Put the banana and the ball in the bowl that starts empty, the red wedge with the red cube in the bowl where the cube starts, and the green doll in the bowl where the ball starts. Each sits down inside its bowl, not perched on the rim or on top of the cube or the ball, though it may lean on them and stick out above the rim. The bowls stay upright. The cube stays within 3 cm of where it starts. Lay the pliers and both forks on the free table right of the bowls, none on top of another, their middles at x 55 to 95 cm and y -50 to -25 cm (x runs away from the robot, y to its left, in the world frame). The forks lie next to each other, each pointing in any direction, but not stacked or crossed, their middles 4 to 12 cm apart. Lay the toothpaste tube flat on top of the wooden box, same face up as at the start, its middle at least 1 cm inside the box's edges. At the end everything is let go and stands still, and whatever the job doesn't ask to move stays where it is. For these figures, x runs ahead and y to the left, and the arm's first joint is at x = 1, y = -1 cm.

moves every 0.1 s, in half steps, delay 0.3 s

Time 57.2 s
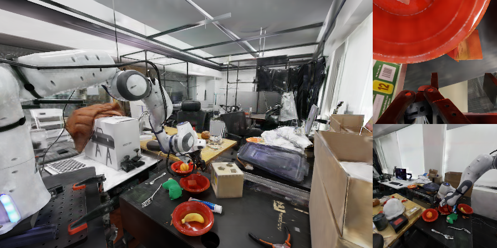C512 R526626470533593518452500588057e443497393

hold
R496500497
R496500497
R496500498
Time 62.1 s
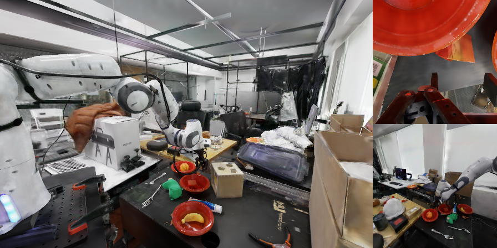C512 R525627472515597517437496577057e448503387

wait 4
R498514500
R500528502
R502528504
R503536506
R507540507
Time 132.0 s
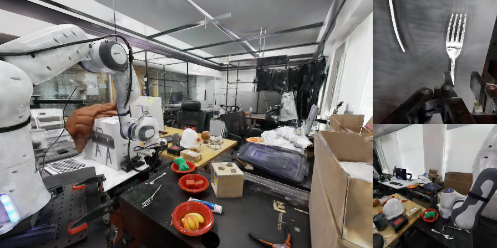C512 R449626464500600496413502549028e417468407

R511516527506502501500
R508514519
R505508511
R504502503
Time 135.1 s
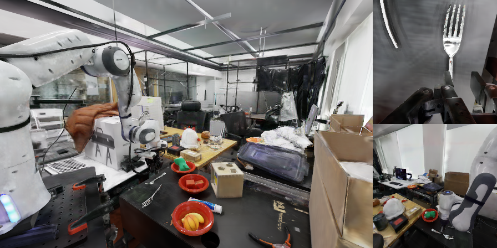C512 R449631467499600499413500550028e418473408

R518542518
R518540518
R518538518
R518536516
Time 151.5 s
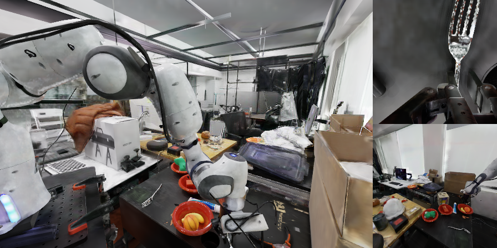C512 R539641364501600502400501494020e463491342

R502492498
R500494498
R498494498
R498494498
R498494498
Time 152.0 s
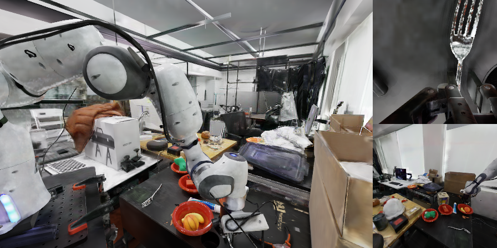C512 R540641364501600502400502494020e463491342

R498494498
R498496498
R496496498
R494498499
R494498499
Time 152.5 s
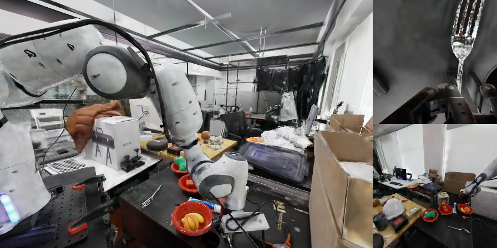C512 R540641364502600502400502494020e463491342

R494500499
R494500499
R494498499
R496498498
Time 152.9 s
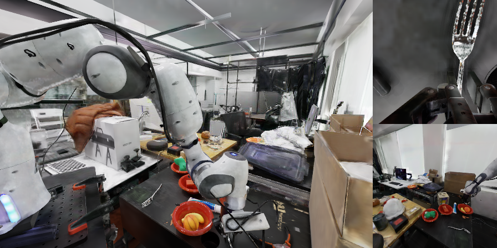C512 R540640363502600502400502494020e463491342

R496498498
hold
hold
hold
hold
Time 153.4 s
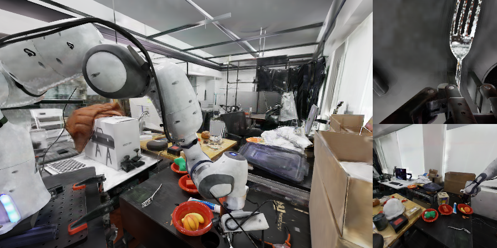C512 R540640364501600502400501494020e463490342

hold
R500480500
R500460500
R492424503500504500500
R485394508500506502500
R457376527500510502508
R429370547500514504508
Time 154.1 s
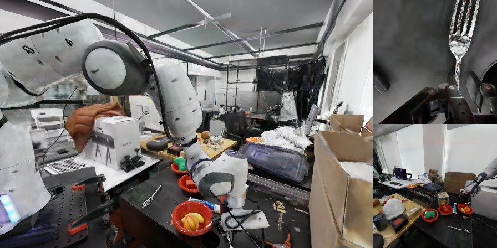C512 R540638363502600502400502494020e463487342

R408394559500514504505
R401420562500514504500
R403442562500512502500
R429462547502510500500
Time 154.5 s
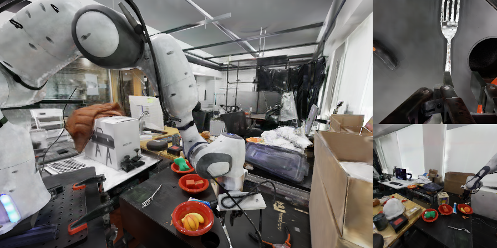C512 R537622367502600502400502499028e460473343

R437474546502512498500
R439480546502512498500
R436482552502514496500
R451484544502512496500
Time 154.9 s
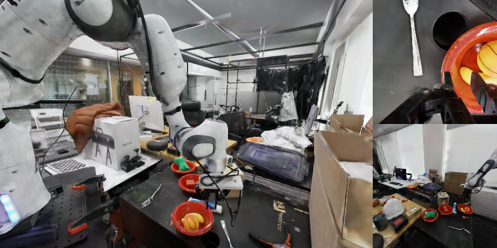C512 R523614376499600501400499504028e454461348

R449486548500512496500
R448488551500512496500
R442490555500514496500
R455492546502512496500
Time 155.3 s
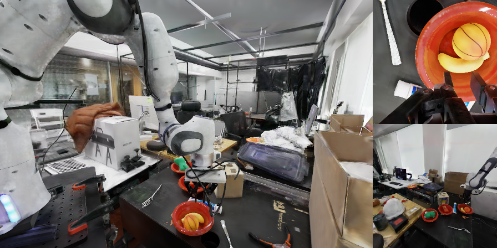C512 R513612382499600501400498509028e451456352

R453494548502512496500
R451498548501514494500
R446500553501514494500
R457500545501512494500
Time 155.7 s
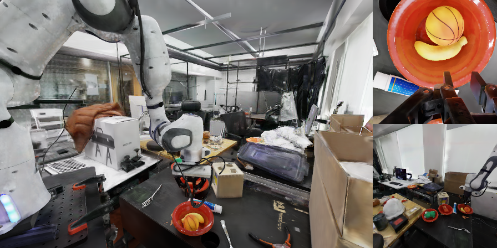C512 R503611390498600500401498514028e448453358

R456502550502512496500
R456504552502512496500
R450506556500514496500
R463504547499512494500
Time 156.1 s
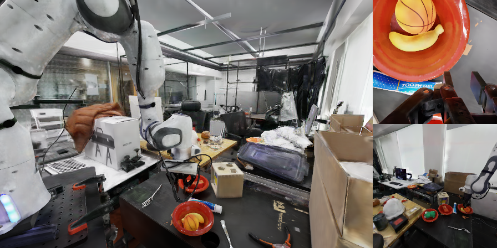C512 R493612397498600500402498519028e445451363

R460508549501512494500
R458510553501512494500
R450514556501512494500
R463514547502510496500
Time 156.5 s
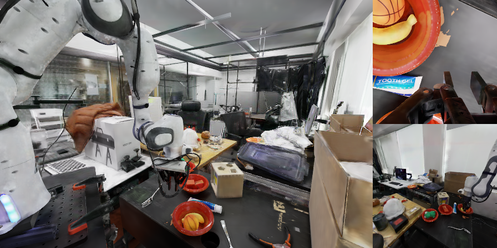C512 R483614404498600500403498524028e442451370

R462520551502510496500
R462526553501512494500
R455532558501512494500
R466532548501510494500
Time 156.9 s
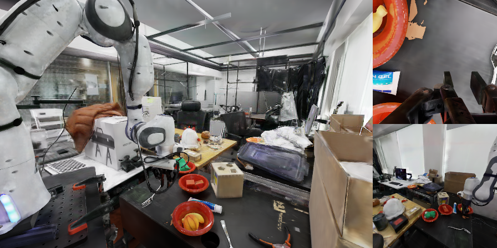C512 R474615411498600500404498529028e438451376

R466538550502510496500
R472538548502510496500
R477538545501510494500
R481540545501508494500
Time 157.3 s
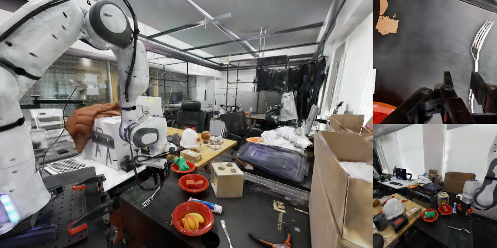C512 R465617418498600499406498533028e434452383

R489538542501506494500
R495536539501506494500
R510530531501506494500
R516530528501504494500
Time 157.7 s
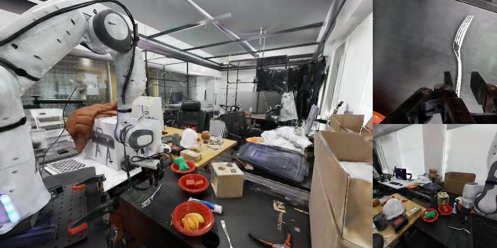C512 R457621422497600499407498536028e431455388

R517530528503504494500
R516530528503504494500
R516532528503504494500
R514532529502504496500
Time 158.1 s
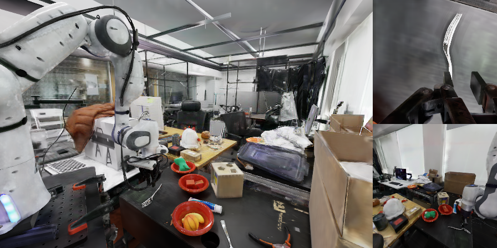C512 R454623424497600498407498538028e430456391

R516530528502504496500
R517530528503502494500
R519528526503502494500
R519526524503502494500
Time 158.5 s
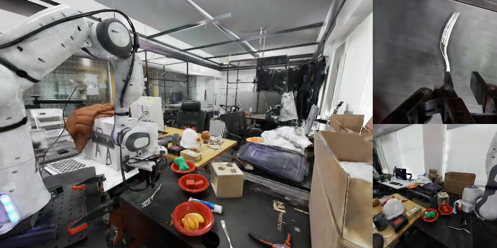C512 R453624425497600499408498539028e430458392

R521524522
R523522521
R523520521
R523518521
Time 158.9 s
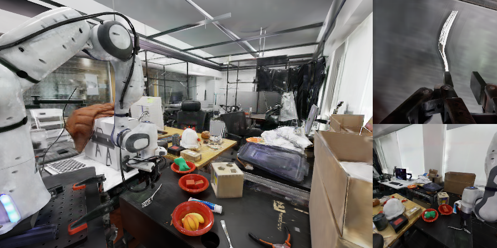C512 R452626426498600499408498539028e430459393

R518518518
R512514513
R507510505
R504502500
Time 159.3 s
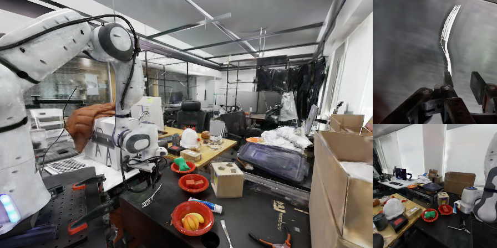C512 R454627427499600500408499540028e430461394

R502498498
R502494496
R500494498
R498494498
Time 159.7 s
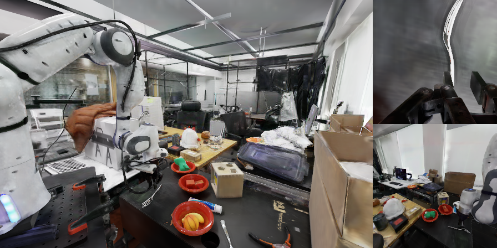C512 R455629429500600500408500540028e429463396

R498494498
R498494498
R498494498
R498494498
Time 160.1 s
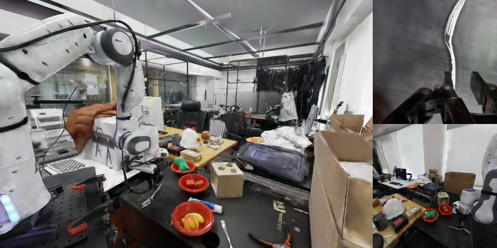C512 R456629429501600500408501540028e429463396

R498494498
R498494498
R498496498
R496496497
R496498497
R496498497
R496498497
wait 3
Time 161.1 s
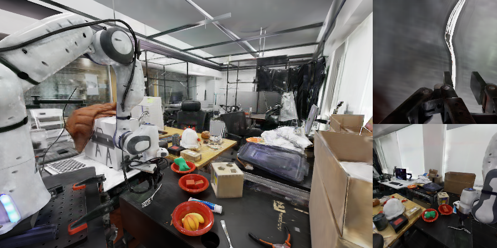C512 R456628428501600500408501540028e429462396

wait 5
R502518500498498502500
R502534500498494502500
R502536500
R504546502
R507552505
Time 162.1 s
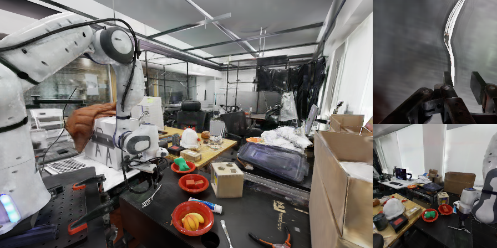C512 R455628428500600500408500539028e430462396

R507552509
R507552511
R510548513
R510544513
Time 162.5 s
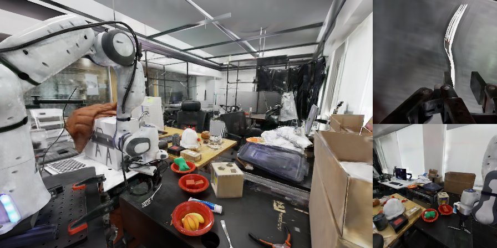C512 R454631427499600499407499538028e431464396

R512540513
R512538513
R512536513
R512534513
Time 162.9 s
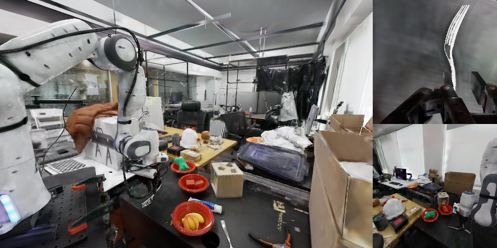C512 R454635427498600498407499538028e431468397

R509532511
R509530511
R509528511
R509526511
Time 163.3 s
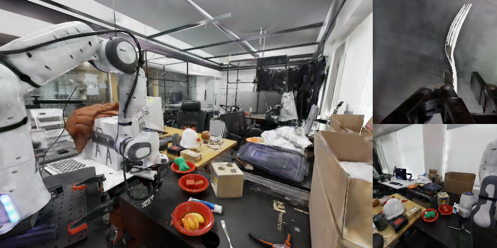C512 R454637427498600498407499538028e432470398

R509524511
R509522511503498496500
R509520509
R505516507
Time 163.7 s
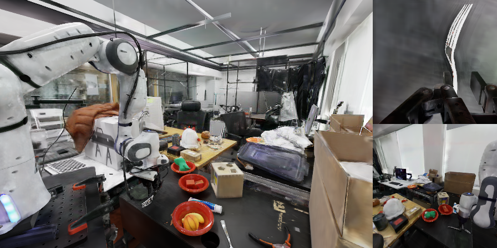C512 R454638427498600498407499538028e432471398

R504510503
R504502502
R502498500
R502494498
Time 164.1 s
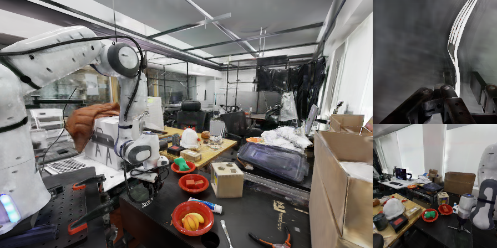C512 R455640428499600500407500537028e433473399

R502494498
R502494496
R502494496
R500494496
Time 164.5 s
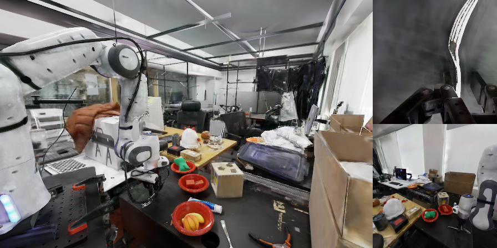C512 R455641428500600500407500537028e433474399

R500494498
R498494498
R498494498
R498494498
R498496498
R498496496
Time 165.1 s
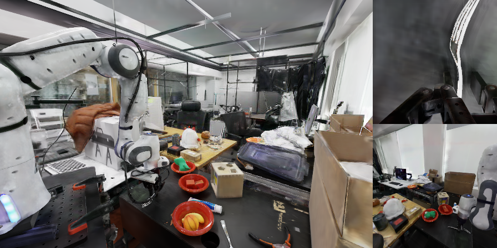C512 R456641428500600500407500537028e433474399

R496498497
R496498497
R496498497
hold
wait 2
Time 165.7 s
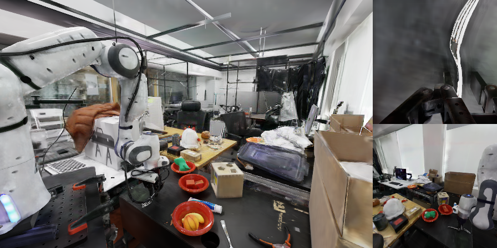C512 R456641428500600500407500537028e433474399

R500500500500500500472
R500500500500500500472
R500500500500500500476
R500500500500500500486
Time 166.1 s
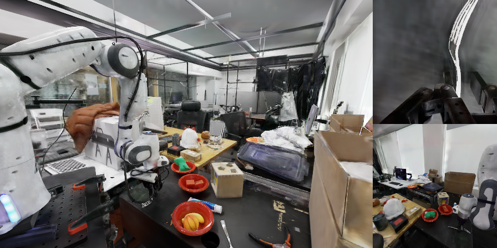C512 R455640428500600500407500537026e432473399

R500500500500500500495
hold
hold
R500480500
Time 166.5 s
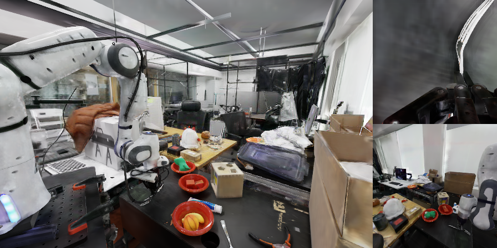C512 R455640428500600500407500537003e432473399

R500460500
R518430486500496500497
R537406469500494502497
R553408453498492502497
R561418440498490504497
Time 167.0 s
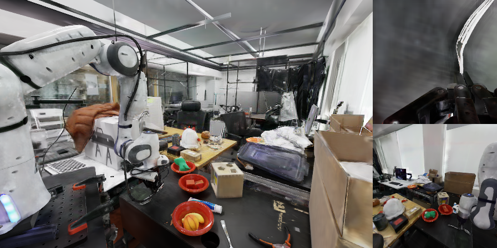C512 R456638428501600500407501537003e432471398

R567432436498488504497
R548454448498490504497
R549464452498490504497
R549470454500488504497
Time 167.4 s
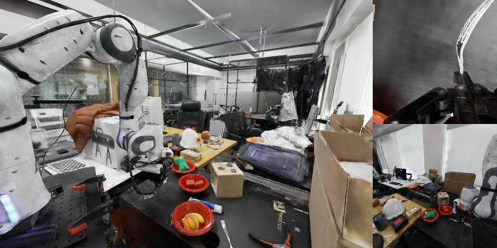C512 R464626423502600500406502535003e433461391

R559470453500486504497
R550474462500488504497
R555476459501488506497
R560476463503488506497
